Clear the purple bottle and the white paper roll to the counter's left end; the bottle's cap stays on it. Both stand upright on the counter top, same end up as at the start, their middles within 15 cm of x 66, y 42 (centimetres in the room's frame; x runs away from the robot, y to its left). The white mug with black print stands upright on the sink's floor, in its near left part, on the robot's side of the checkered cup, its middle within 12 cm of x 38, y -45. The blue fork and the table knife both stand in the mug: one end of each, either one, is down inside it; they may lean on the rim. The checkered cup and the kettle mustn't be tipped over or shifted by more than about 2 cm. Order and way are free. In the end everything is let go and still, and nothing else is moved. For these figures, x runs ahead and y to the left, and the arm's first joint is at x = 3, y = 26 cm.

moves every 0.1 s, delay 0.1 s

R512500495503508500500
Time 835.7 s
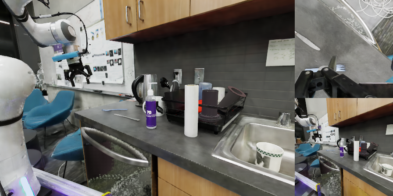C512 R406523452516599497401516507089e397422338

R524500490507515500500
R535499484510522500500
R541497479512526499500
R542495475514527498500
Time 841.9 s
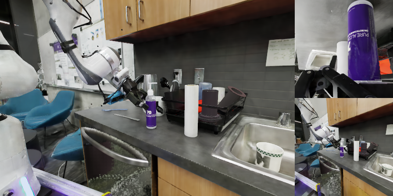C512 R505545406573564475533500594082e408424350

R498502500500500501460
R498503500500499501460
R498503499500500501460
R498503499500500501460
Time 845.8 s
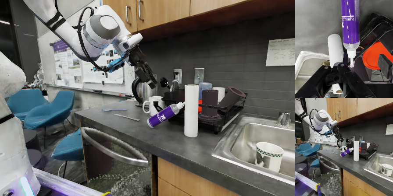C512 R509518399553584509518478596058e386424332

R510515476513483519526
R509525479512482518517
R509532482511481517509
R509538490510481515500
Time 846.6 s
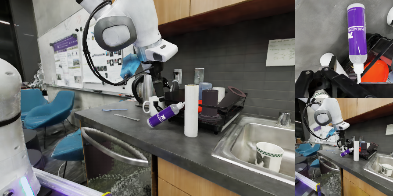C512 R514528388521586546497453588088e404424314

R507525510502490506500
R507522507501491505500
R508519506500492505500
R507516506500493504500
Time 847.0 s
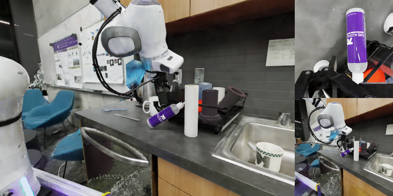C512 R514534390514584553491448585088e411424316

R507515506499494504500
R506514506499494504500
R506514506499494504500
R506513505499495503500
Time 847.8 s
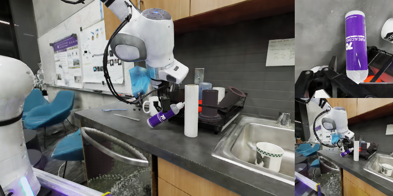C512 R515539393508581558486444581088e416424322

R504504500497498503500
R504504500497498503500
R504505500497499502500
R504504499497499501500
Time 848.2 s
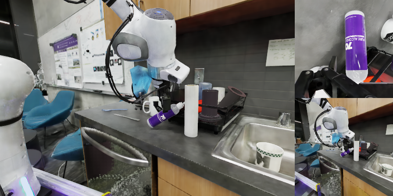C512 R515539393507582558486444581088e417424324

R502504500
hold
hold
R499498499
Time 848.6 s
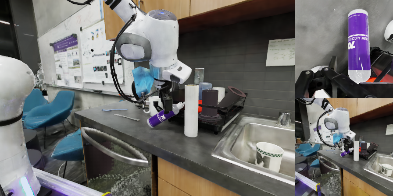C512 R516540393506583555485446583088e418424327

R498497500
R498497500
R498497500
R498497500
R498497500
R498498500
R498499500
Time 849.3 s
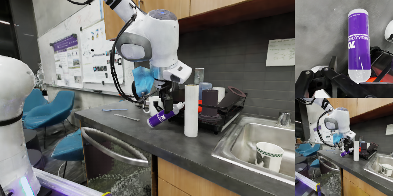C512 R517540393506583555485446583088e418424327

R498500499
R497501499
R497501499
R498502499
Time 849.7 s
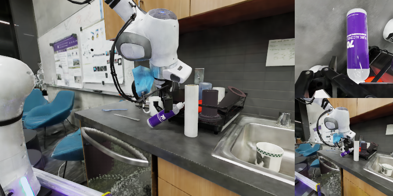C512 R516540394506583556485445582088e418424326

hold
hold
hold
hold
R501509506499501499486
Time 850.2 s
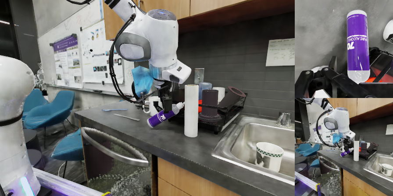C512 R516540393506583556486445582088e418424326

R501518512499501499486
R502527518499501498488
R505534521498501496500
R509537519496500495500
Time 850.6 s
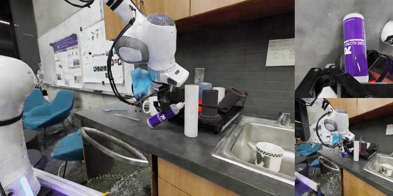C512 R514542397505581558488443581074e419424329

R512537516495500495500
R515531513495500495500
R516525511495500495500
R515519510496499496500
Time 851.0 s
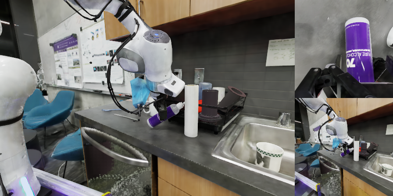C512 R513551401506582557488444582074e421425341

R513515510497499496500
R511510509498499496500
R510507507499499497500
R509505506499498497500
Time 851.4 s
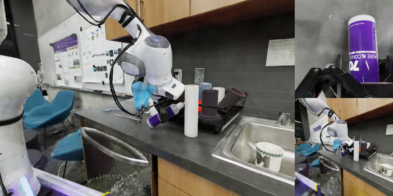C512 R515554402507583555488446583074e422426347

R509504505500498497500
R508504505500498497460
R508504505500499497460
R507504503499499498460
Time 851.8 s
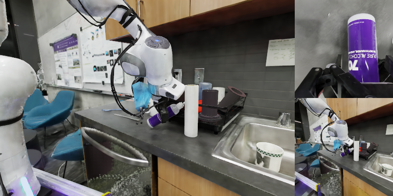C512 R515554403508583555487446583067e423426349

R505504502499499498460
R503503502499500499460
R501502500500500499460
R501502500499500500460
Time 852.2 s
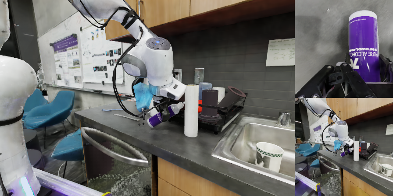C512 R517555404509583555486446583047e423427351

R501502500499500500460
R501502500
R501502500
R501502500
R501502500
R499496500498500497490
R498490500497500494490
R494481501496500489490
R489471502495500485490
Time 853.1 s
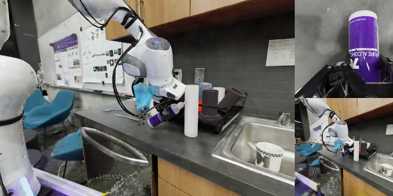C512 R517555404511583554485447584047e423427350

R481463503495499483490
R473457505498499483490
R475463505502500489490
R479471503504500493490
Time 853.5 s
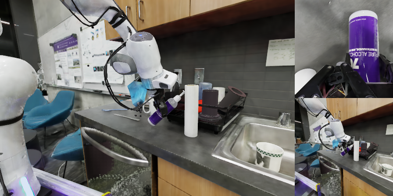C512 R515550405524585547476459588047e420425342

R485479500505501497490
R490484498504501498490
R492487499503501499490
R494488499503501499490
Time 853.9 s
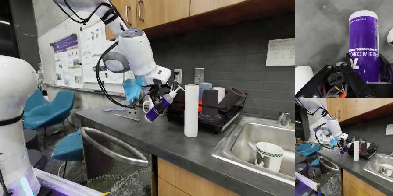C512 R512546405526584548474458587047e418424334

R495489500503501499490
R496489502503501499490
R497491503503501500490
R498494503
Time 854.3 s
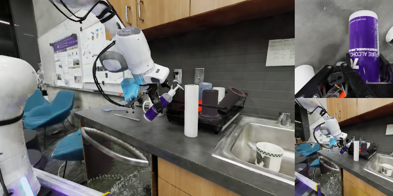C512 R511544404527583549475457587047e417423331

R500498502
hold
R502502500
R502503500
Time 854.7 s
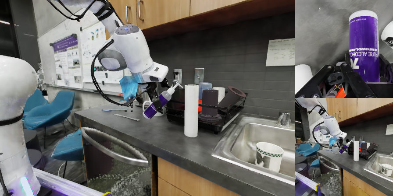C512 R510543405527582551475455586047e416423328

R502503500
R502503500
R502503500
R502503500
R502502500
R502501501
R503500501
R503499501
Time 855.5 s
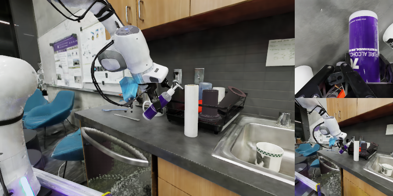C512 R510544404527582550475456586047e417423329

R503498501
R502498501
hold
hold
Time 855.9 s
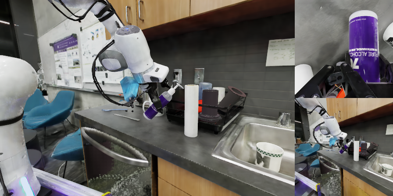C512 R511543405527582550475456586047e417423329

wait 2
R487499509499492498490
R475498518499485496490
R464497527498478495490
R456496530498473494490
R452494529499472493490
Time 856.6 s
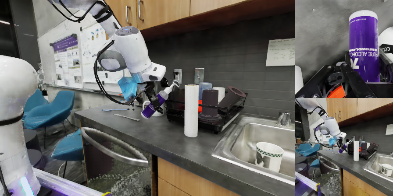C512 R507543410524583551465459584047e416423330

R451491528501471492490
R450490527502472492490
R450489527502471492490
R450489527503472492490
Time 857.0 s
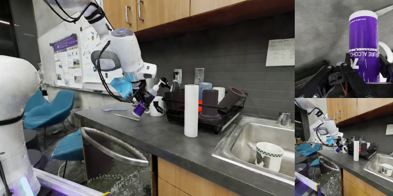C512 R495543420517583554443464573047e416423327

R451490526503472492490
R451491526503471493490
R451491526503471493490
R452491526504471493490
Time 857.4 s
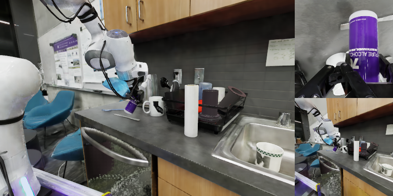C512 R482541429508581558424467556047e416424324

R453491527504470493490
R453492527504470494490
R455493526504469494490
R458492527504469494490
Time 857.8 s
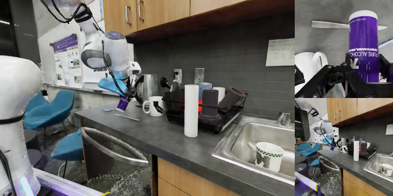C512 R469540437497580560410471533047e417424324

R460491528504469494490
R461492529503469494490e503499512
R462494529503469494490e501499518
R464497529503470494490
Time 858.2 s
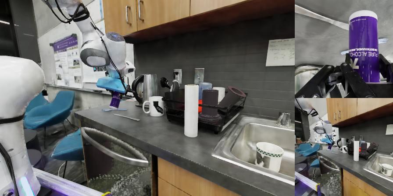C512 R455537446483579559403475506047e418424326

R464500530504471494490
R463502530505473495490
R463503530506474495490
R463502530508475496490
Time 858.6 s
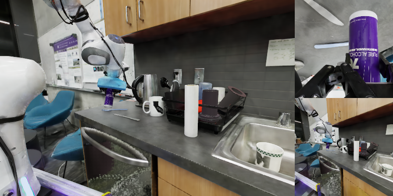C512 R443537454471578556404479479047e418424332

R463502530509475496490
R463502530509476497490
R463502530510477498490
R463502530510477499490
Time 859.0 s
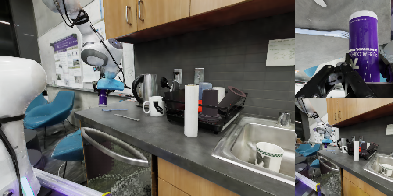C512 R430537462460575553412484456047e415424340

R464502530510477499490
R464502530511478499490
R464502530511478500490
R463503530512479501490
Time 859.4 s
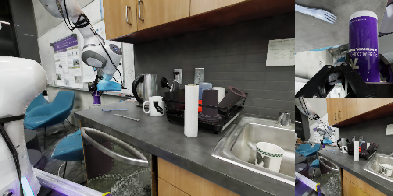C512 R417537470448570549424488437047e410424350

R463503531512479501490
R463505531512479502490
R462506531512479503490
R474506523509485502490
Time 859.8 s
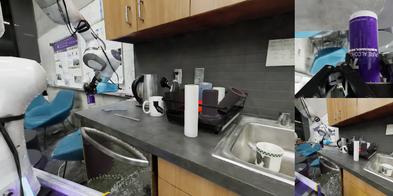C512 R404537477436563544439493421047e404427361

R479511521511486505490
R482512519512488508490
R486511517512489509490
R494515512509493506490
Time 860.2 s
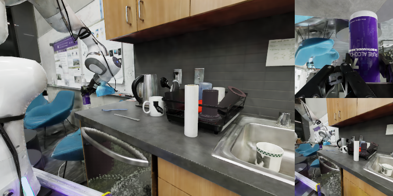C512 R395540482427556539451496413047e400432371

R499517509506496503490e503514523
R501515506505498502490
R501510504504498502490
R502506503504499502490
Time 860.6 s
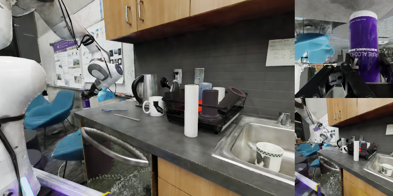C512 R394546484424553538454498411047e398436378

R503505503504499502490
R502505502504500502490
R502504502504500502490
R502504502504499502490
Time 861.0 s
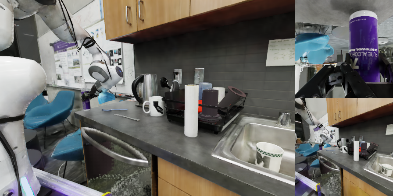C512 R394548484424552538455498411047e398437380

R502504501504499502490
R502501502504499502490
R502500502504500502490
R502498502504500502490
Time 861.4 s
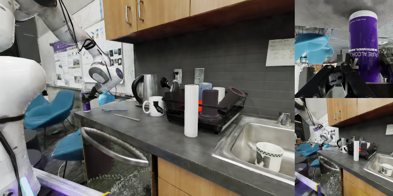C512 R394550484423552537455498411047e398438382

R502497501504500502490
R502497501503500502490
R502497501503500502490
R502497501503500502490
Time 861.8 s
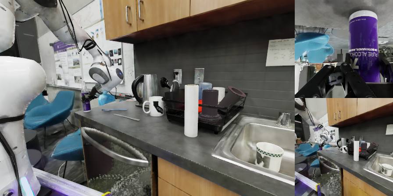C512 R394550485423551538455499411047e398438382

R502498500
hold
hold
hold
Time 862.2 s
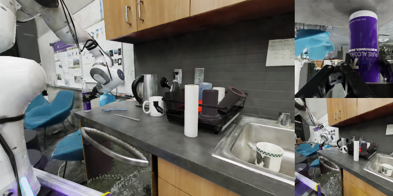C512 R395549485422549539455500411047e399439382

hold
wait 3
R500502500
R500503500
R500503500500500499523
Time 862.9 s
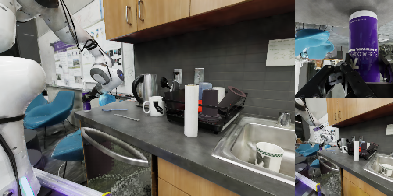C512 R394550485422549539455500411047e399439382

R500502500500500499523
R500501500500500499523
R500501500500500500517
R500502499500500499509
